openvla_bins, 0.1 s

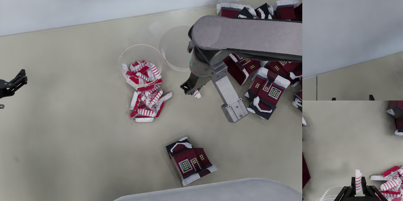R 115 -30 837, -1 31 95, -86 48 -16, 11. L -339 -63 730, 9 -59 80, 99 11 -3, 70. Camera 855, 0 -33 -94

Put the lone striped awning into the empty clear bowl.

127 116 129 130 127 130 15 128 128 128 128 128 128 255
